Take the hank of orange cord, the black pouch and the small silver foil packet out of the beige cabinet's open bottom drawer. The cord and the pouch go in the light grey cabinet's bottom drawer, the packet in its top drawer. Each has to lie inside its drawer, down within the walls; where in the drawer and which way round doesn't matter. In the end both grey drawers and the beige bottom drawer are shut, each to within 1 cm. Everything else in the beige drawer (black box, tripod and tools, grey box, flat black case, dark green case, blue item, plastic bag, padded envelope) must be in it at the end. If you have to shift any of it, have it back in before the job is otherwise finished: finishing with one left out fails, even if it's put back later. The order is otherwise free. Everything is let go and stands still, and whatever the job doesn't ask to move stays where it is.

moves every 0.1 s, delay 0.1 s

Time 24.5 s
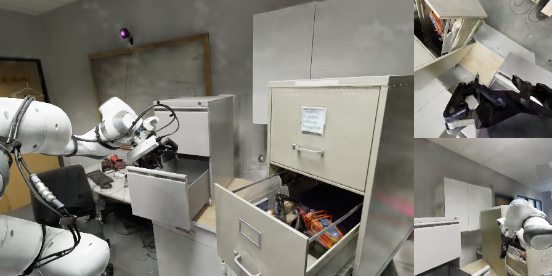C514 R464580458552581528414548519088e393528327

R543495479498510510500
R543496480498511510500
R543496480498511511500
R544496481498511511500
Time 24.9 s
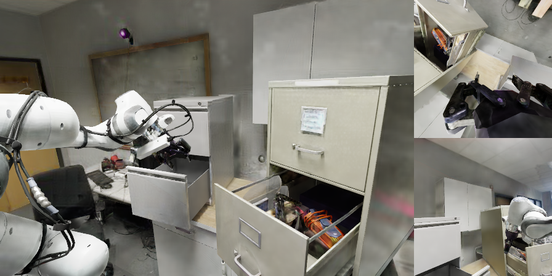C514 R475580452547585522413541529088e393527329

R544496481498510510500
R545496481498511510500
R545496481498511511500
R544496481498511511500
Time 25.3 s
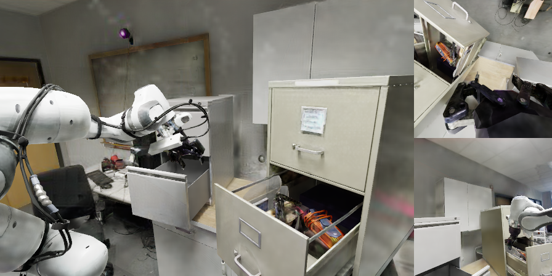C514 R487579445541590516415532541088e396525334

R545497480497511511500
R545499479497511511500
R544499479497511511500
R543502477498511511500
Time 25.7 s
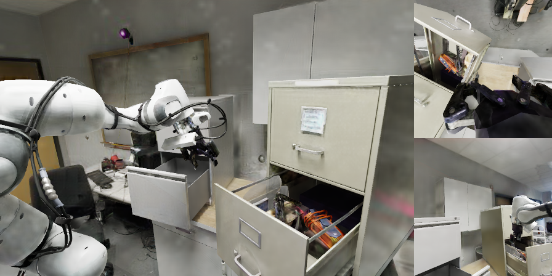C514 R499579437533594510418523552088e399523340

R542505475498512511500
R541507473498512511500
R539510471498512511500
R537513470498512511500
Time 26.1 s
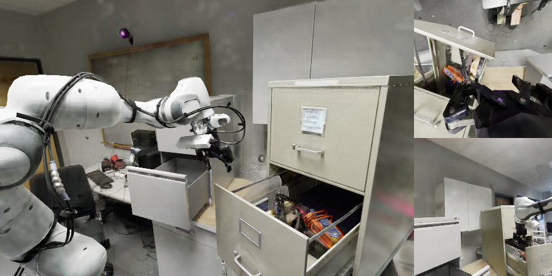C514 R510581429524597506424515564088e404521347

R534514469498512511500
R533516468498512511500
R532517467498513511500
R531518466498512511500
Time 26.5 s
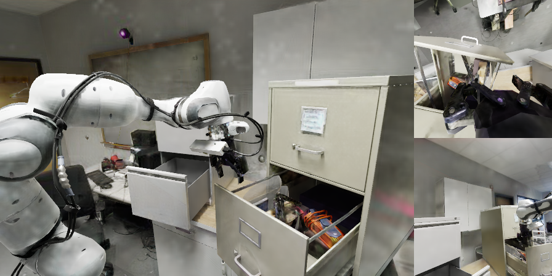C514 R520587418512599502435506576088e409520355

R527518464498512511500
R523518461498511510500
R519515464498509509500
R509510469499505506500
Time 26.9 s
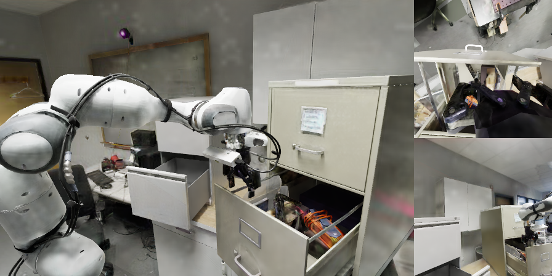C514 R525593408503600500444502583088e413520359

R500505474499502503500
R494500481
R490498483
R487498483
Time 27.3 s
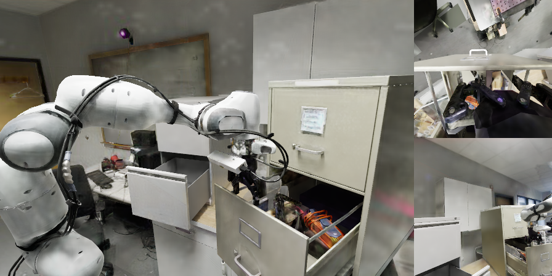C514 R526595403501600499447501585088e414520360

R485499482
R484499481
R483499481
R478499480
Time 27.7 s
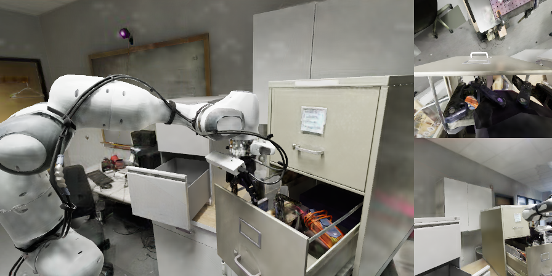C514 R523594400500600499446501584088e411520357

R473500478
R463500472
R452501464
R444501459
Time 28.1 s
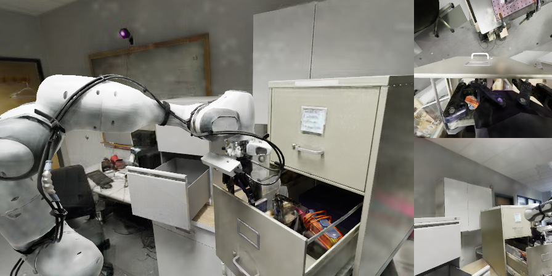C514 R520594397502600499445502583088e407520352

R438501455
R435502453
R434502452
R434502452
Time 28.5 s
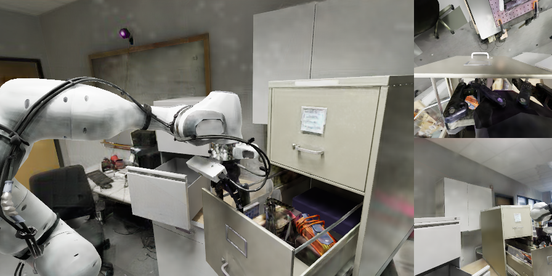C514 R508594390503600500445501583088e397523341

R435503452
R436504454
R441504458
R446505461
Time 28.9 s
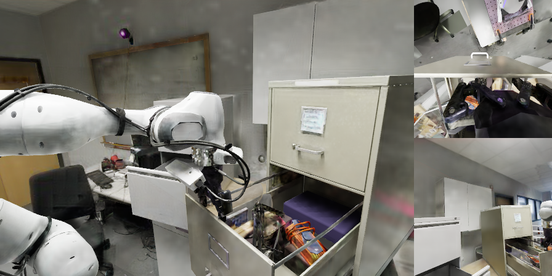C514 R495593381502600501444500583088e386528332

R460500470
R472496477
R487487486
R499480493
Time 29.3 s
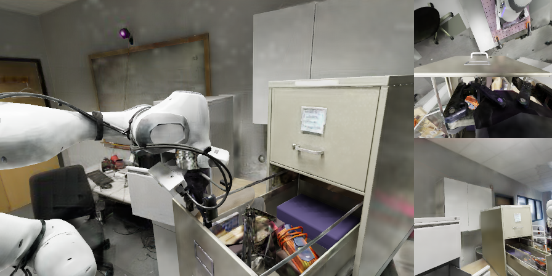C514 R488591377502600502445500583088e379532327

R503481495497501502500
R505482496498500502500
R504489498
R503494500
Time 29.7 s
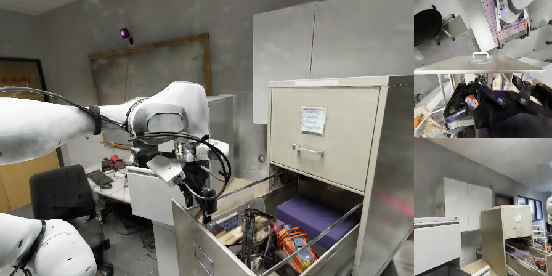C514 R489586375502600500446501584088e379531327

R501498501
hold
hold
hold
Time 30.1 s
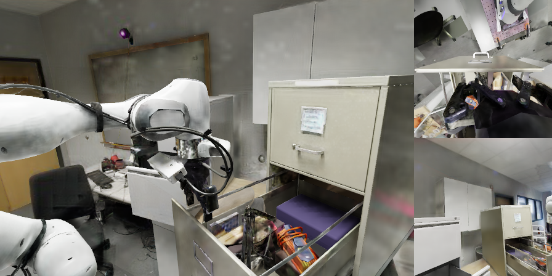C514 R489585376501600499445501584088e381531328

hold
hold
hold
hold
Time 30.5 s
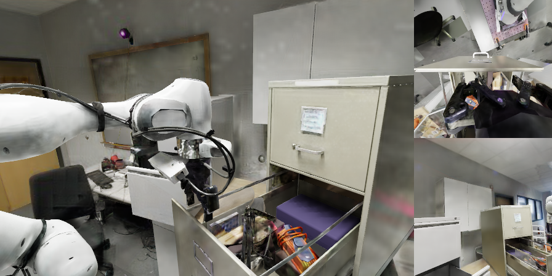C514 R490586376500600500445500584088e382530327

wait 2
R514499505499508500500
R527498510498517499500
R540497516497524499500
R549498521497528499500
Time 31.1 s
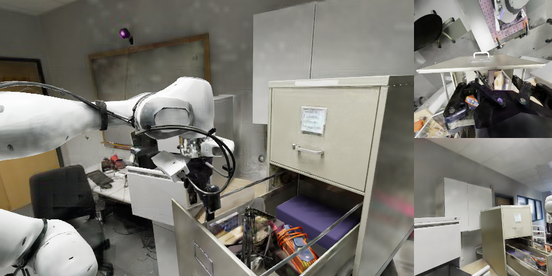C514 R495584377500600498457502590088e386527332

R554499523497529499500
R556499522497530499500
R556499521497530499500
R556499519498531499500
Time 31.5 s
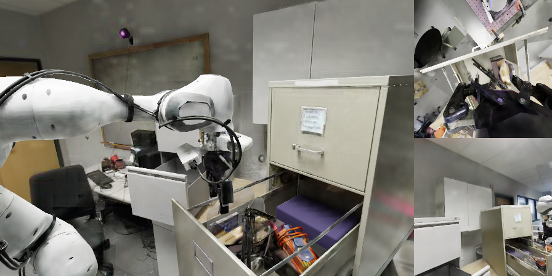C514 R506584382499600496479504598088e395522342

R555501517498531499500
R554503515498531498500
R553506512498531498500
R551509511499531498500
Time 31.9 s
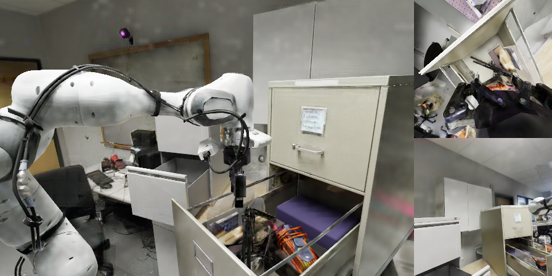C514 R519584387498600494508506599088e407520355

R550512509499531498500
R549514507500531497500
R548516506500531497500
R546518505500532497500
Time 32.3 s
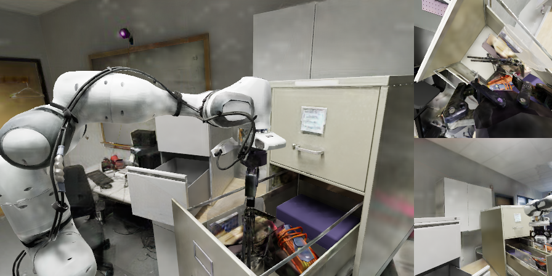C514 R532588391496600494539507592088e418521366

R545520503500532497500
R544522502500531497500
R543524501501531497500
R542525500501531497500
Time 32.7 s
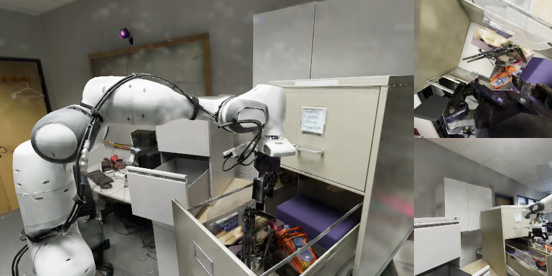C514 R541593393496600495563507577088e426524373

R542525499501532497500
R542526499501532497500
R542526498501532497500
R542526498501532496500
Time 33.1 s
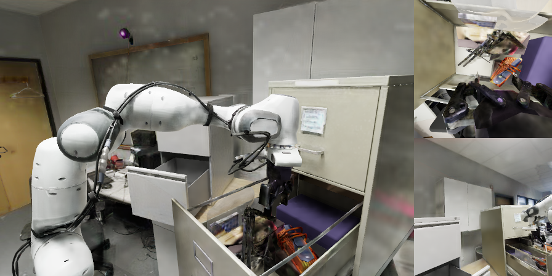C514 R549600394496600496581506559088e433527379

R540525497501530496500
R537523497501527497500
R533519496502524497500
R529516495502521497500
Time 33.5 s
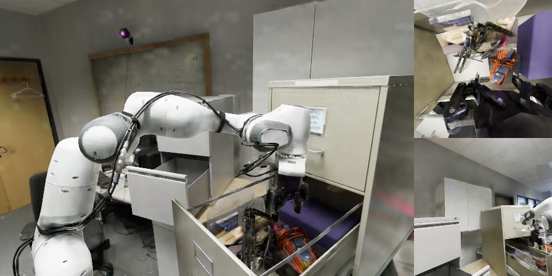C514 R558607395496600498593504536088e440532384

R526513494501518497500
R522511493501515497500
R521510493501514497500
R519509493502513497500
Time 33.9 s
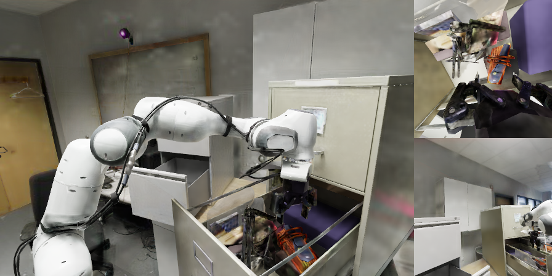C514 R562609395497600498597504526088e444534385

R519509493502513497500
R518509493502512498500
R516507493501510498500
R515506492501508498500
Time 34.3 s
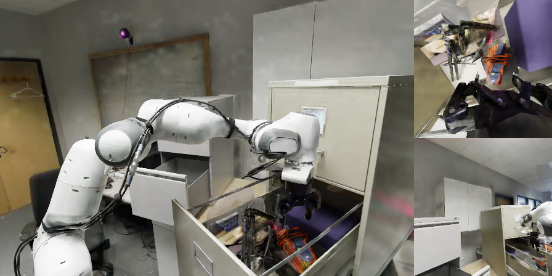C514 R564611395497600499598503519088e445536386

R512505492501507498500
R511504492502506498500
R510503492502506498500
R509503491502506498500
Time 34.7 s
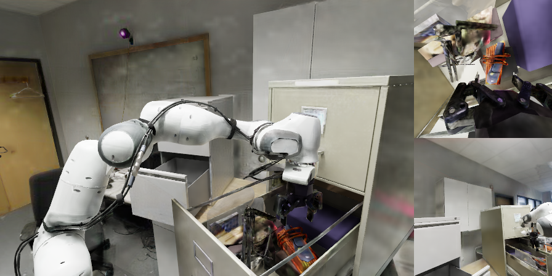C514 R565611395498600499599503517088e446536387

R508503492501504498500
R505503496
R502502500
R500501503
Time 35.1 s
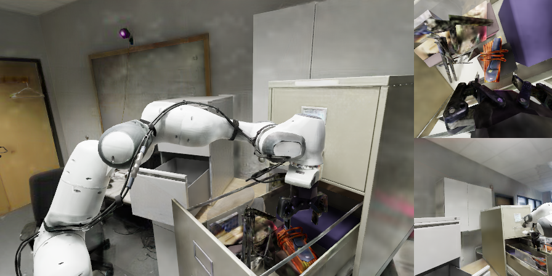C514 R567612393499600499599501513088e447537386

R499501503
R499500502
hold
hold
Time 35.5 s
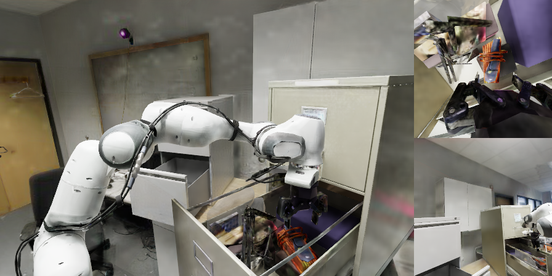C514 R567612393499600499599501513088e447537386

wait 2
R499515499
R499530498
R499542497
R498535497
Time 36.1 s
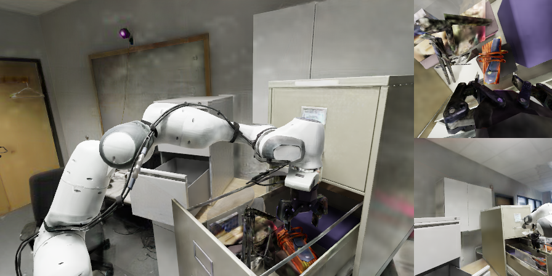C514 R568619393500600499599500513088e448538387

R498533498
R498529499
R497527500
R497524500
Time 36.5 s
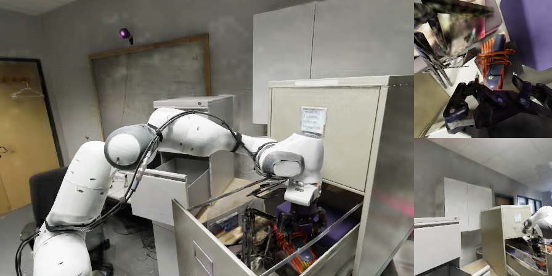C514 R568627393500600499599501512088e449539388

R497521499
R497517499
R497514499
R498512499
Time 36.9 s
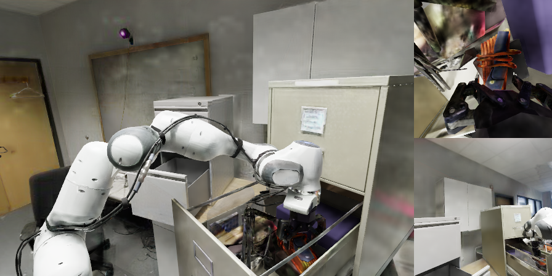C514 R568632393499600499599501511088e450540388

R498512499
R498512499
R498511499
R498509500
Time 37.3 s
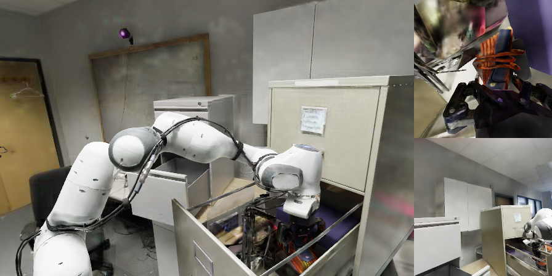C514 R568635393500600499599501511088e450540389

R498507500
R498505500
R498504499
R497503499501498501460
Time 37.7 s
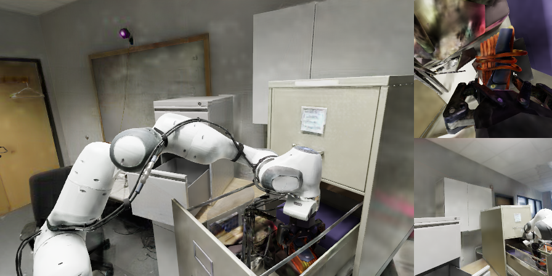C514 R568636393499600499599501511087e451541389

R497503499501498501460
R498502499501498500460
R498502499500499500460
R499501500500500500460
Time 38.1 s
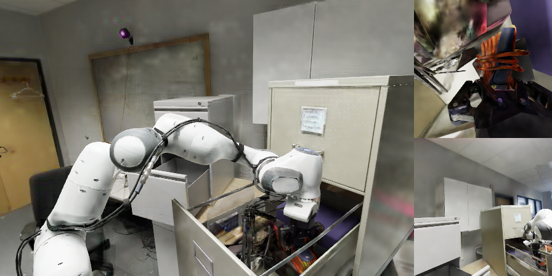C514 R567636393499600500599501513059e451541389

R498502499500500500460
R498502499500500500460
R498502499500500500460
R498502499
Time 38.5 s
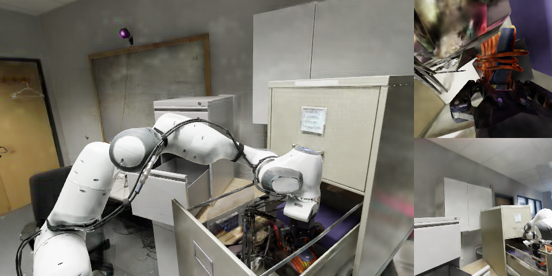C514 R567636393499600500599501513059e450540388

R498502499
R498502499
R498502499
R498502499
R498502499
R498502499
R498502499
R498502499
R498502499
R498502499
R498502499
R498488500
R498473500
R497450501
R496426502
R492408502
R492423499
R489423498498501501490
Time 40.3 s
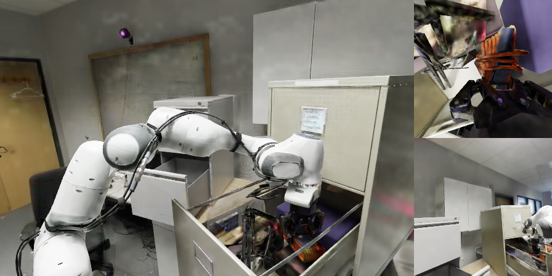C514 R567617394501600503599499515059e447537386

R484423495496502502490
R480417493496503502490
R476410492496503501490
R480429492496503501490
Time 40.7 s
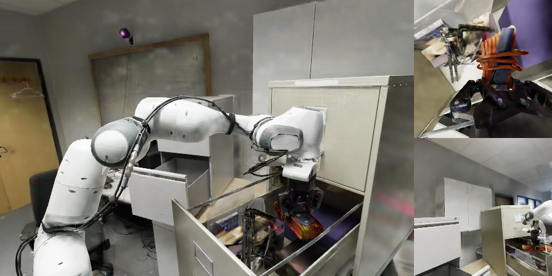C514 R563598394500600503599500516059e443533383

R478429491496503501490
R481444491496504501490
R484452492495504501490
R488465493495504501490
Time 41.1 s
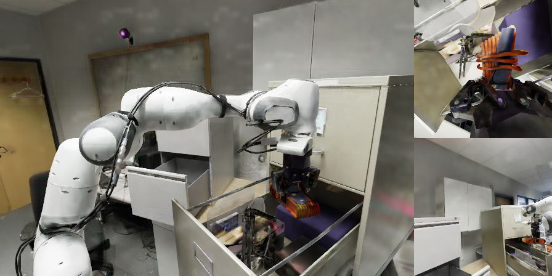C514 R559586393500600504599500516059e441531381

R491475494495504501490
R494481494495504501490
R494483494495504501490
R495483494495504500490
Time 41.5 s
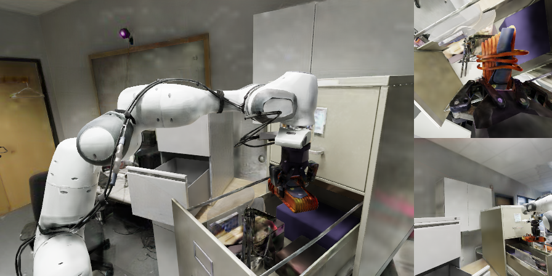C514 R558583393499600503599500515059e440531380

R495483494495503500490
R496485496497503500490
R496490497
R498495498
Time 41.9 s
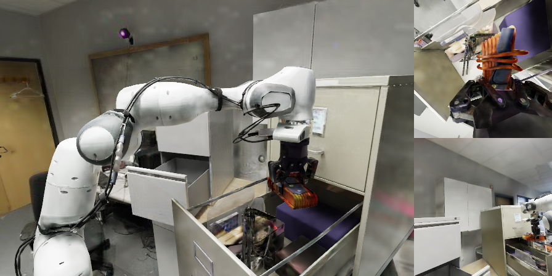C514 R557579392499600500599501513059e440531381

R499499498
hold
hold
hold
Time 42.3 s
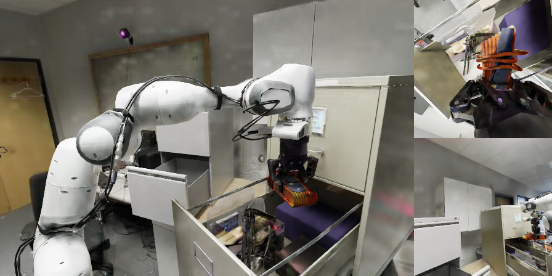C514 R557579392499600500599501512059e439530381

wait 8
R491502512500496500490
R481502524500493501490
R473501533500491501490
R468500538500490500490
R466499539500489500490
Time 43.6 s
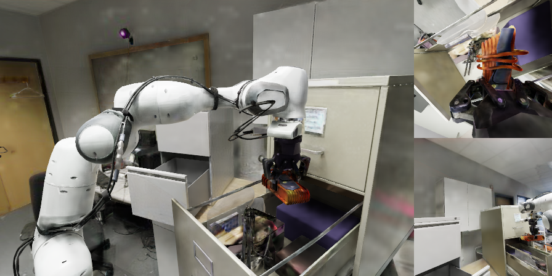C514 R551580402497600498598503521059e436529382

R466499537501490499490
R467500537502490499490
R468500537502491499490
R469501537502491499490
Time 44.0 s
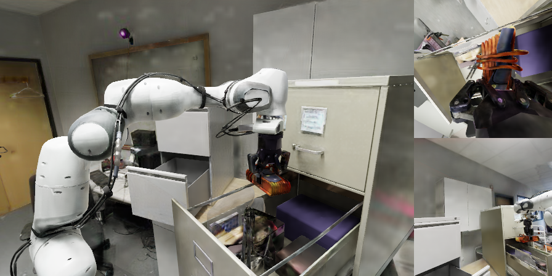C514 R542580412495600497595505530059e431526381

R469501537501491498490
R470501538501490498490
R470501537501490498490
R470501538502491498490
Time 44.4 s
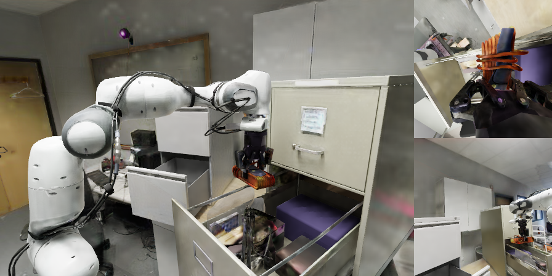C514 R533581424495600496592507540059e427525381

R471501538502491498490
R471501537502491498490
R472501537501491498490
R472502538501490498490
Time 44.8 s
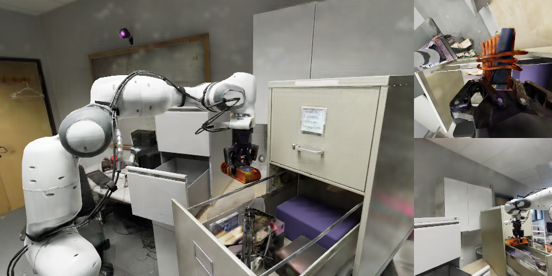C514 R523582437494600495587507550059e423524381

R474502538501490498490
R475504540501490498490
R476505540502490498490
R477506540502491498490
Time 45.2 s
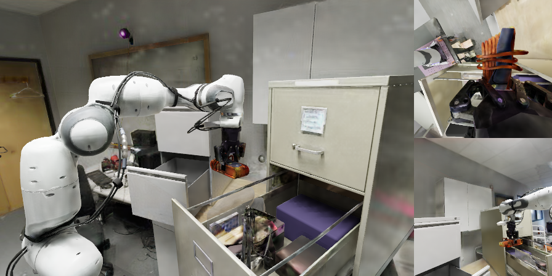C514 R515583449494600495581508559059e421523383

R479507541501491498490
R480508542501490499490
R482509543501490499490
R484512546501490499490
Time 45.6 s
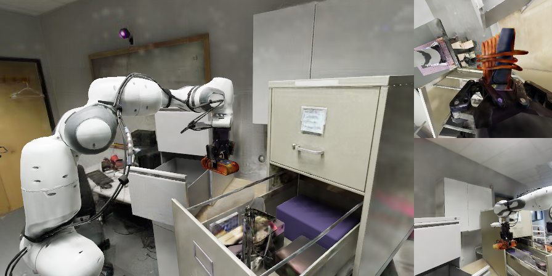C514 R507585460494600494575509566059e421524386

R487513548501490499490
R488512549502489499490
R490512551502489499490
R490511552502488500490
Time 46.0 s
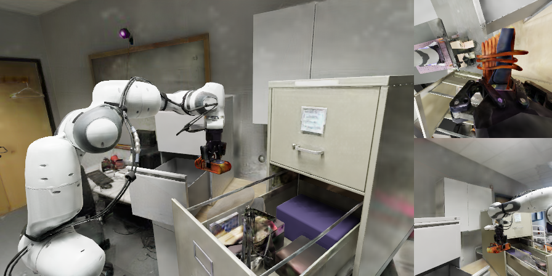C514 R501589470495600492569509572059e421525390

R490511553502488500490
R490512554502488501490
R490513555503488501490
R490513555503489502490
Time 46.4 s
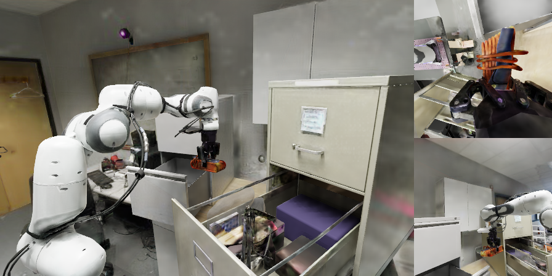C514 R496593483496599491561510579059e422528397

R489513555502489502490
R488512555502488502490
R487512554502488502490
R484513552502489502490
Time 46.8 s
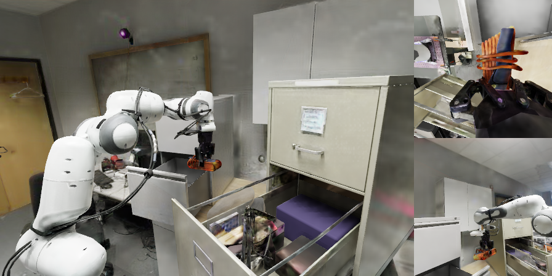C514 R492598496496600491552510585059e424533405

R482513550501489502490
R480513548501490503490
R477513546501490503490
R474514544502491503490
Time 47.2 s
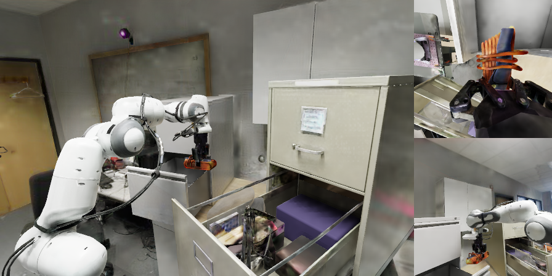C514 R485603510497600491543510590059e424539414

R473514542502491503490
R470514539503492503490
R468514537503493503490
R467514536504494503490
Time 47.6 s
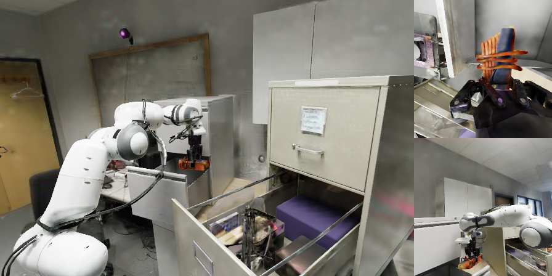C514 R477607519497599490537510592059e424543418

R466515536505495502490
R465516536505496502490
R464516534505497502490
R462517533505498502490
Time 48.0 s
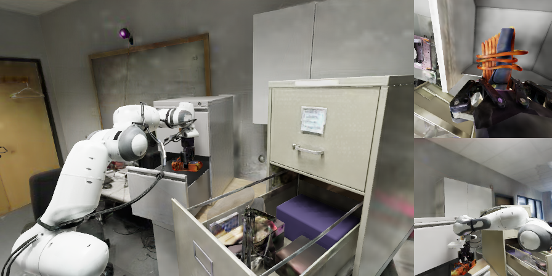C514 R465612527497600492531509595059e421545422

R462517533506499502490
R462517532506499502490
R462521530505499502490
R462524528505499503490
